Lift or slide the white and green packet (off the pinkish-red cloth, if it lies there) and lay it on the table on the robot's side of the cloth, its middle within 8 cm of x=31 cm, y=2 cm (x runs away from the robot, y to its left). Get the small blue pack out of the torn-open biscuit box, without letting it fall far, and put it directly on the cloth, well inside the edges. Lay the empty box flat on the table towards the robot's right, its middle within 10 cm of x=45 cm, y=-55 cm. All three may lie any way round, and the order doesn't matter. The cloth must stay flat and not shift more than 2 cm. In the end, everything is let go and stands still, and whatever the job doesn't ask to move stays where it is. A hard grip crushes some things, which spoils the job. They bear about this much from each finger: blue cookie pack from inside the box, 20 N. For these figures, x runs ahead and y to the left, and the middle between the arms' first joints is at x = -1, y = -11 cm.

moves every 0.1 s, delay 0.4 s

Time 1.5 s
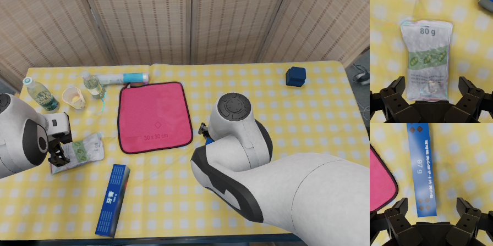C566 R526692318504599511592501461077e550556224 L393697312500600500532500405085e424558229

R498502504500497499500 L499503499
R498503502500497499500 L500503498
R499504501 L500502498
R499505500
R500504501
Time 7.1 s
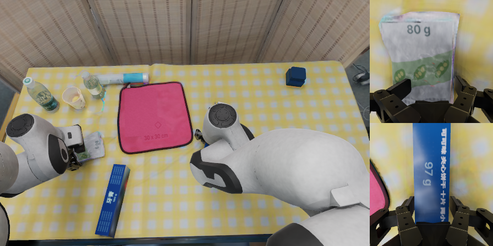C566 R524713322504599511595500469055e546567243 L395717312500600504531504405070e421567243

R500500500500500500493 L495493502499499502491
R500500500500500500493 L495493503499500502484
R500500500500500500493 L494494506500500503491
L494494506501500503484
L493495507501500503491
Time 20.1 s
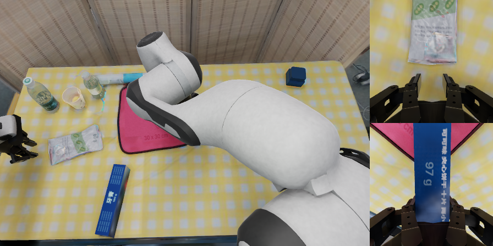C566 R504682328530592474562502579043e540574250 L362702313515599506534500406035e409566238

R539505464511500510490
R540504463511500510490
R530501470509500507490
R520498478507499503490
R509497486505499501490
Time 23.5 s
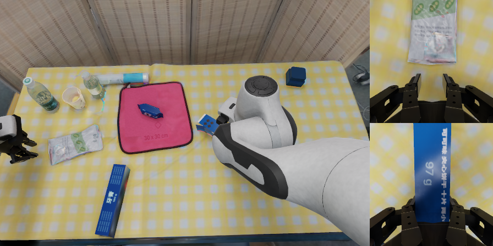C566 R549691313507599493565500576043e556556225 L362702313515599506534500406035e409566238

R578507488506500507490
R577509490506500506490
R576513492506500506490
R557526496505499504490
R539538500503498503490
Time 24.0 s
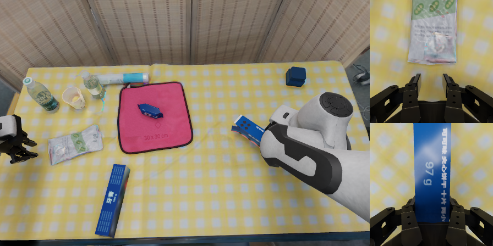C566 R581694310499600501568500573043e563555223 L362702313515599506534500406035e409566238

R518545504501497502490
R505547506500497501490
R499541508
R498533508
R499521508
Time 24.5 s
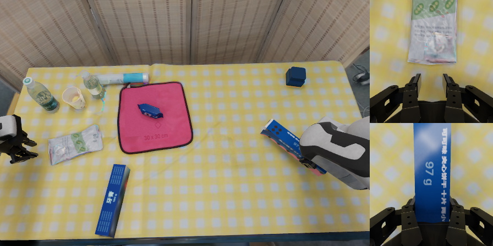C566 R605700305493599508570499571043e571558226 L362702313515599506534500406035e409566238

R501511507
R501505507
R500503506
R500503505501498501533
R500502504501499501533
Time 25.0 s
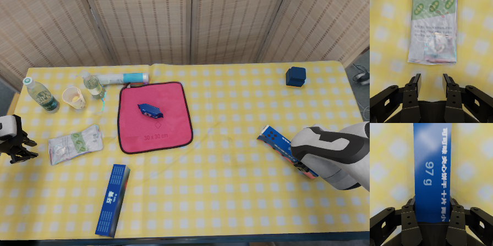C566 R605712305493599507569500572043e575563236 L362702313515599506534500406035e409566238

R500502503501499501532
R500502501500499501524
R500501500500500500515
R500500500500500500506
hold
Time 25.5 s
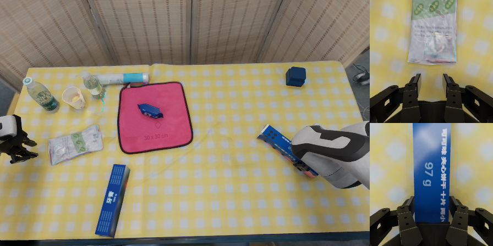C566 R606713307492599508569500573057e576564237 L362702313515599506534500406035e409566238

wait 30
R499484499
R499469499
R499448499
R498432498
R481428499499496500500
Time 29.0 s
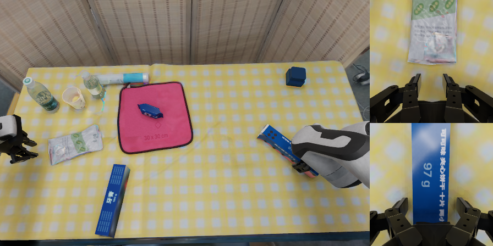C566 R606713307491599508568500573076e576564236 L362702313515599506534500406035e409566238

R463430499499493499500
R435452502498488499495
R414473504498485499495
R401491506498483499493
R397501508498482499500
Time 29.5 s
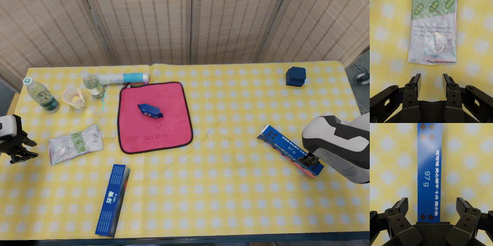C566 R603695309490599510567499574076e570557226 L362702313515599506534500406035e409566238

R399503509499481499494
R402502512499481499500
R404501515500482499494
R404501519501482499500
R403502524501482499494
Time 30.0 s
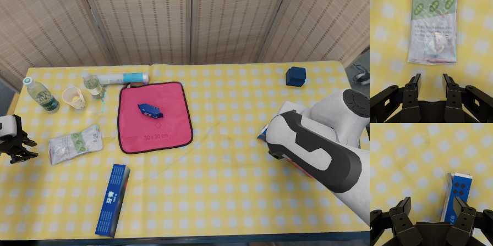C566 R569685313488599507551500586067e560553216 L362702313515599506534500406035e409566238

R403505527500482499500
R401507529500482500494
R400509530499482500500
R399509531498481500495
R398509531498481500500
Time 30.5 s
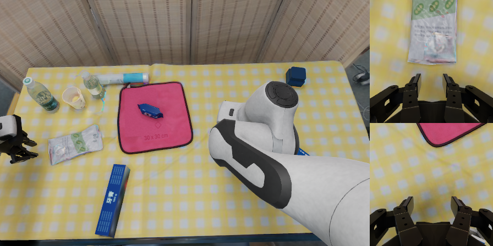C566 R531683315486599505528499596058e554554218 L362702313515599506534500406035e409566238

R397509531498482500494
R396509532498482500500
R397512532498483500494
R398514532498483500500
R404520532498485500500
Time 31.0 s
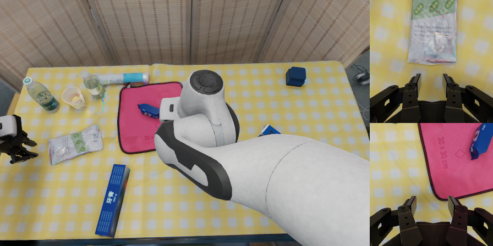C566 R492683320485599503503498600050e547559230 L362702313515599506534500406035e409566238

R409526532498487499500
R418533531498490499500
R424538530498492499500
R432543529499494499500
R437545529499495499500
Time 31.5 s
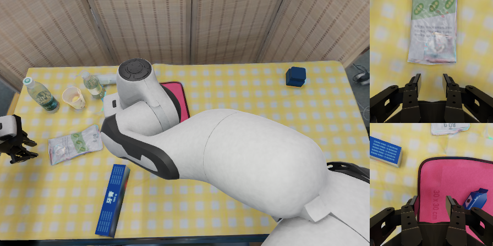C566 R455684325484599499480498598044e536572245 L362702313515599506534500406035e409566238

R445543528500497498500
R451540527500497498500
R468530525
R483521523
R495513522
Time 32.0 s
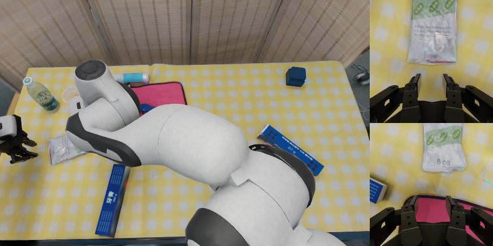C566 R428694328484599495468500595044e522591256 L362702313515599506534500406035e409566238

R503508520
R505506517
R503504514
R500501511
R498498507
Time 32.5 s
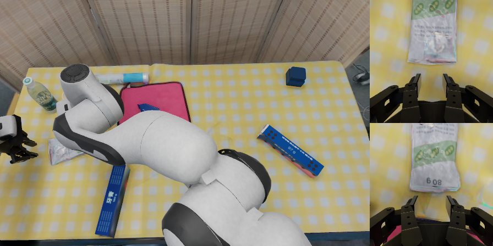C566 R417702331484599493465501594044e513606259 L362702313515599506534500406035e409566238

R497496503
R498496500
R498497498
R500499498
R501500498
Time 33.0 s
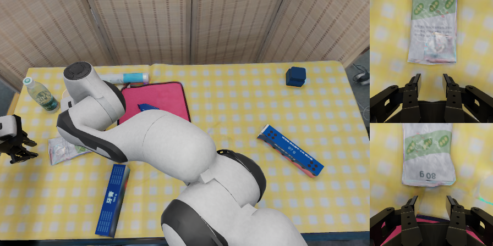C566 R418704335486599494466501594044e512611260 L362702313515599506534500406035e409566238

R502500498
R502500499
R502500499
R502500499
R502500499
R502500499
R502500499
R502500499
R502500498
R501499499
R500498499
R500498499
R500497499
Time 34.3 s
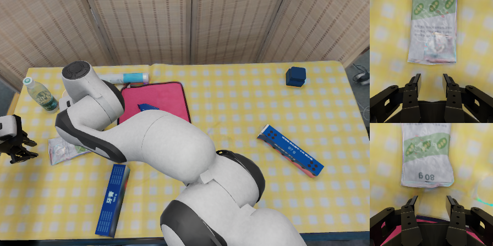C566 R417704335486599495466500594044e512611260 L362702313515599506534500406035e409566238

R499506500 L499509502
R499515501 L498517503499500501500
R498522502501501501500 L498525504499500501507
R497528503 L499530506499500500507
R496529505 L499529506500500500505
R495529505 L500526507
R494523506 L502521507
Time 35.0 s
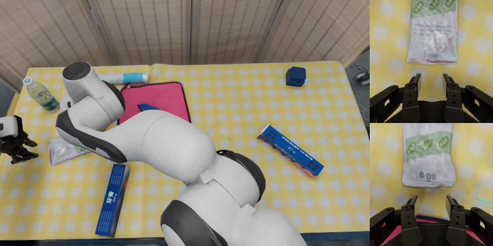C566 R418705335486599494466501594044e512611260 L361704313515599506534500406036e409567239

R493519506 L503516508
R491513506 L505509508
R489509507 L506504509502500498500
R487507506 L508501509502500498500
R485506506 L509500509502499498500
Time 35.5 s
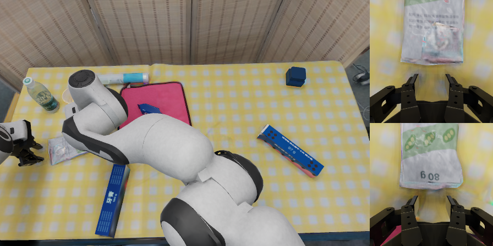C566 R418712334486599493466502594044e512614261 L361713313513599503534499406042e407572244

R487506507 L508500508502499498500
R489507507 L507500506502499498500
R491507508 L505500505502499498500
R492507509 L504500505502498498500
R493507509 L504500505502498498500
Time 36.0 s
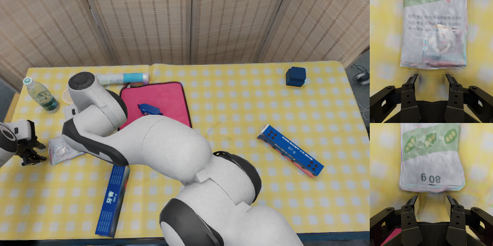C566 R417713333486599493467501594044e511615261 L362715314513599503533499406042e407573246

R493507509 L504500505502498498500
R493505508 L503500504
R494501509 L502500503
R500500500500500500500 L500500500500500500500
R500500500 L500500500
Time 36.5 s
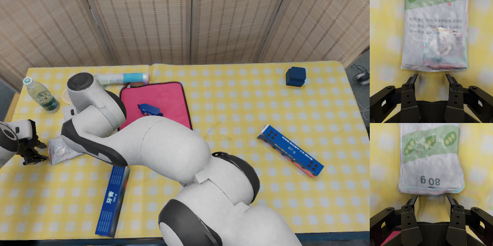C566 R416714333486599494467501594044e511616261 L363715315513599504534499406042e407573246

hold
hold
hold
R498499499 L502500501
R495499498 L505500501
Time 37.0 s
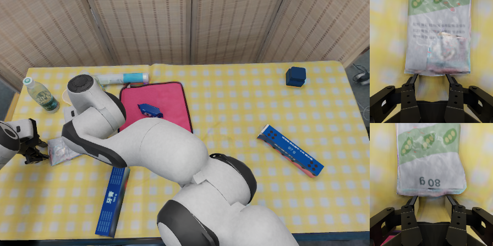C566 R416716333486599494467501594044e510618261 L364715316514599505535500406042e407573246

R493499497 L508500502
R490499496 L510500503
R489499496 L511500502
R488500497 L513500502
R488500497 L515500502
R487500497 L516500502
R487500497 L516500501
R486497497 L518498501
R486494497 L519495500
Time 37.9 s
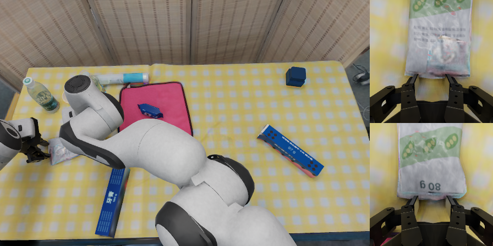C566 R415716332487599494466502594044e509619260 L365715317514599505534500406042e407573246

R485488496 L520489500
R484482496 L521483500
R483475495 L522476500
R481468495 L523470500
R480465493 L525467498
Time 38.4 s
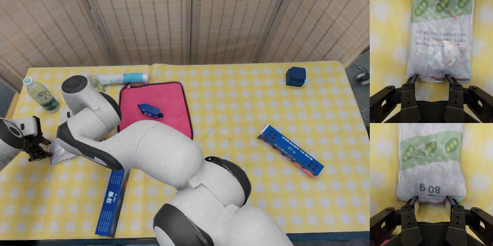C566 R413716332488599494466502594044e508620259 L366715318513599506534501406042e408573246

R479463491 L527467496498499498500
R480469490500500503500 L528474494497499497500
R480475488499500503500 L530481493497499497500
R479481487499501503500 L531487493496500497500
R479485487499501504500 L533490494496500497500
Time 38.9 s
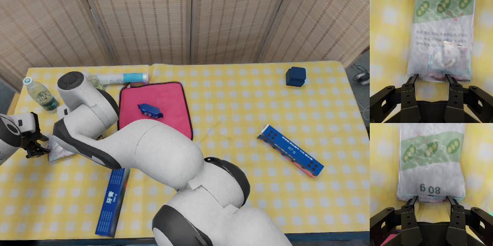C566 R413711333489599494466502594044e507620259 L366710320511599507534503406042e409571244

R478485488499501504500 L532491494496500496500
R478485488499501504500 L532492494496500496500
R478485488499501505500 L531492494496500496500
R477485489500501505500e497494496 L531491495497500496500
R477485489500501505500 L531491495497500496500
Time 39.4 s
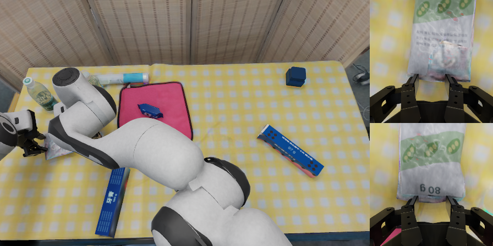C566 R413708333490599494466502594044e507619259 L366706320511599508535504406042e411569242

R477485489500501505500 L531491495497500496500
R477485489499501505500 L531491495497500496500
R477485489499501505500 L531491495497500496500
R487483488499503505500 L540491496497502496500
R496482486499504505500 L549490497497504496500
R510479484499507505500 L563488499496507496500
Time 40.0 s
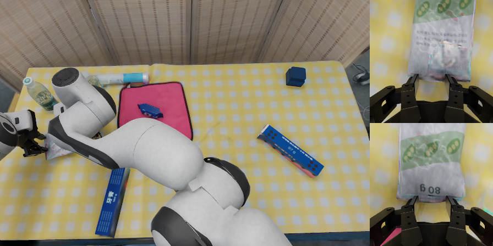C566 R413708333491599494466502594044e507618259 L366706320511599508535503406042e411569242

R521477482500509506500 L574487500496509497500
R528474479500511506500 L581487499496510497500
R517474478500508506500 L570488495497507496500
R517473474500509506500 L569489493497508496500
R502475474500507507500 L555491490497505497500
R505476473500509508500 L559491491497507497500
R512476474500510508500 L566491493497509497500
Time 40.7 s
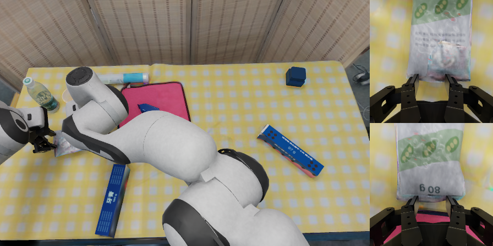C566 R425708334492600495473503596044e514608260 L377705324511599506527503404042e414567242

R520477473500513508500 L574491495497511498500
R526476473500515508500 L580491495497513498500
R513477475500512508500 L568492493497510498500
R513477474501513508500 L568492491497511498500
R512477473501514508500 L568493490497512498500
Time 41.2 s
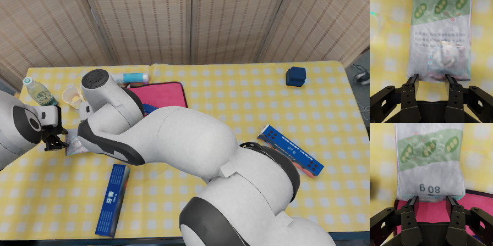C566 R436706331492600496481502598044e521596259 L388703324512599505519503402042e418565240

R503478476502512508500 L558494489497510498500
R508478475502514508500 L563494490497512498500
R512479474502516508500 L567494490497515498500
R517479472502519508500 L573495490497518498500
R522479471503521507500 L578495489496521498500
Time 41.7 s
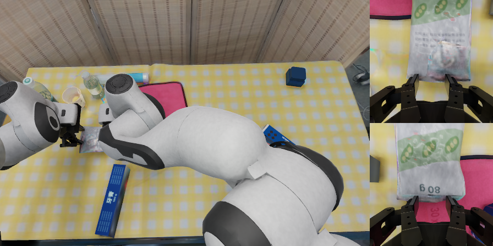C566 R451705327492600497494503600044e530584256 L403702327513599503506503400042e422564240

R523479470504522507500 L580496488496522498500
R522478471504523507500 L580496487496523498500
R520478471505524507500 L579496485496523498500
R519478472505524507500 L578496484495524498500
R515479471506525506500 L575496480495525498500
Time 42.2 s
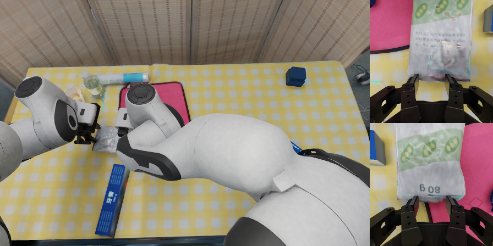C566 R465705320491600498513504599044e535575250 L417702329512599502489503401042e426564240

R513479470506525506500 L572497477494525499500
R507480468506526506500 L566498472494525499500
R502480467506526506500 L561499467493525499500
R495480465507526506500 L554499461493526499500
R490480464507526505500 L548499455493526500500
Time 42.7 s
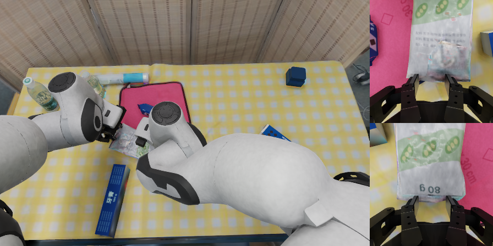C566 R480705309491600500538503592044e540566240 L437701330512599500463504407042e430564240

R486480464508526505500 L542499450494526500500
R485480465508526505500 L538499445494525501500
R484480467508525505500 L533499440494525501500
R485480470508525505500 L530499438494525502500
R483482472508524505500 L525501434495525502500
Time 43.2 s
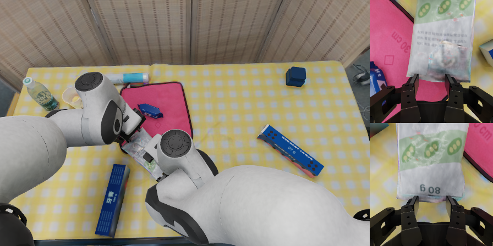C566 R486706292493600502564503577044e540560230 L452701326512599496437504422042e433564240

R482483473508524505500 L520502432495524502500
R484483486508518506500 L514503439495518502500
R482485488507517506500 L508505437495517503500
R481486490507517506500 L504506436496516503500
R484486498507514506500 L502506441496513503500
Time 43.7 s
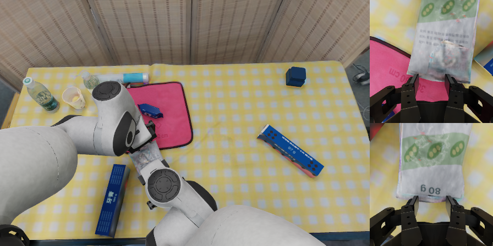C566 R483706272496600506583500556044e538557221 L461702316510599492418504443042e436561236

R484486499506513506500 L499507441495512503500
R484486503505512506500 L498507442495511503500
R485486505505512506500 L497508444495511503500
R487487509505511506500 L496508446495510503500
R489487512505509506500 L496508448495509503500
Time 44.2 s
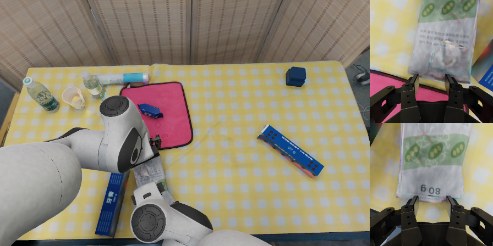C566 R478708259499600509591497541044e536556216 L465703306508599491409504458042e437559231

R490487515504508505500 L496508450495507503500
R491488517504508505500 L496508451494507503500
R492488518504508505500 L496508452494506503500
R492488519504508505500 L496508452494506503500
R492488520503507505500 L496508452494506503500
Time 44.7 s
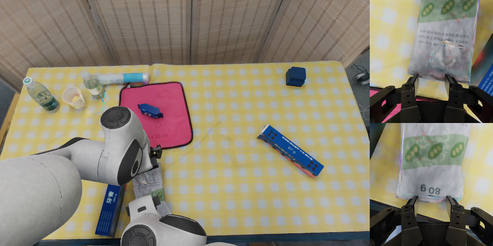C566 R474708251499599511594498533044e535556215 L465703299507599491406504467042e438557228

R493488522503507505500 L496508452494505503500
R494488524503506504500 L496508455494504503500
R495488526503506504500 L496508456493504503500
R496487528503505504500 L496507458493503503500
R496487529503505504500 L496507459493503503500
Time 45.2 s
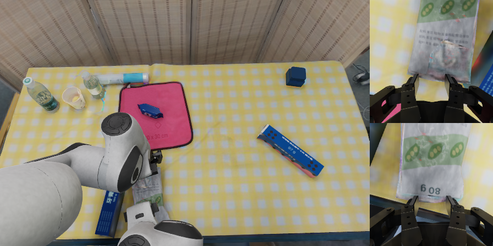C566 R472709248499599512596498529044e534556214 L465704296506599492404503471042e438557226

R497487530503505504500 L496507459493503503500
R497487530503505504500 L496507459493503503500
R497487530503505504500 L496507459493503503500
R497487530503505504500 L496507459493503503500
R497487530503505504500 L496507459493503503500
R497487530503505504500 L496507459493503503500
R497487530503505504500 L496507459493503503500
R497487530503505504500 L496507459493503503500
R497489532503505504500 L496511462493503503500
R498491535503505504500 L497514465493502503500
R499495539503505504500 L498520469493502503500
R500497543503504504500 L499526473493502503500
R499497542503505504500 L499526472492502503500
R499496542503505504500 L499528473492502503500
R498495540504505504500 L498527473492501503500
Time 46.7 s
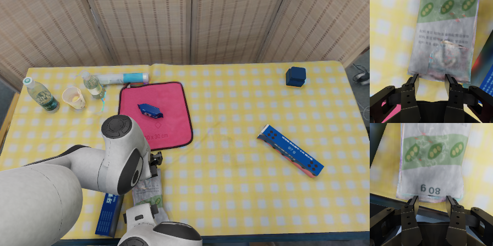C566 R472709247498599511596498528044e533557214 L465704295506600492404504472042e438557226

R497494540504505504500 L497526472492501503500
R496492538504505504500 L497523471492501504500
R495491536504505504500 L498522469492501504500
R494491535504505504500 L498522468492501504500
R494491534504505504500 L498521468492500504500
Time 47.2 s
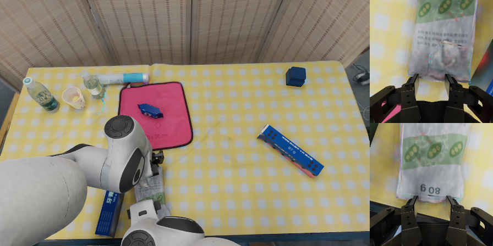C566 R474712250499599511596498529044e531558217 L466708298507600493404505474042e438559231

R493491533504505504500 L498521467492500504500
R493491533504504504500 L498521467492500504500
R492490532504504504500 L498519467492500504500
R492489532504504505500 L498516467493500504500
R492488532504504505500 L498514467493501504500
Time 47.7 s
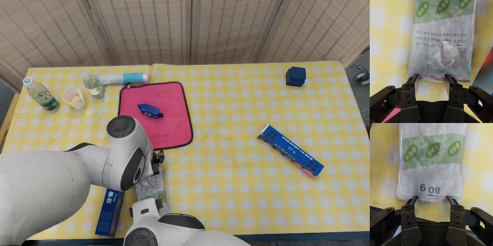C566 R475714251499599511596498528044e530559219 L466712299507599492403505474042e438561235

R492487532504504505500 L499513467493500503500
R492487531504504504500 L499512467493500503500
R492487531504504504500 L499512467493500503500
R492487531504504504500 L499512467493500503500
R492487531504504504500 L499512467493500503500
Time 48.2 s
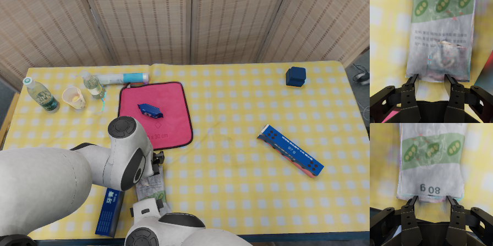C566 R475715251499599511596498528044e529559220 L466713299507599492403504474042e438562236

R492487531504504504500 L499512467493500503500
R492487531504504504500 L499512467493500503500
R492487531504504504500 L499512467493500503500
R492487531504504504500 L499512467493500503500
R493487525504504504500 L497510473493500503500
R495487518504504504500 L496508479493500503500
R496487511503504504500 L494506486493500503500
R498487505503504504500 L493503493493500503500
R500484500503504504500 L492498497493500503500
R502481496503503503500 L492493502494501503500
R509466496502502503511 L492478503495501503513
R516453496501502502511 L492463504497501503513
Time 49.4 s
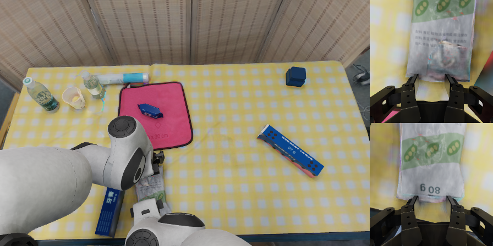C566 R474715251498599512596499527044e530559219 L466714299506599491403504474042e437562237

R529437501501501501525 L492445501498501502527
R539425505502500500517 L492431497498501502518
R549419509502500501529 L494424493498501501530
R555418509502500501520 L494423490499502501522
R545440503501500502511 L494444488499502501514
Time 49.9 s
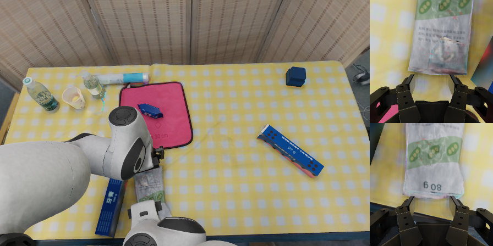C566 R473709250496599513597501524056e535557214 L465709302505599487404502474055e437561235

R532463497 L494466487499502501505
R520484491 L494486487
R514497490 L494497487497502500500
R511501491 L495501487497502500500
R509501493 L495501487497502500500
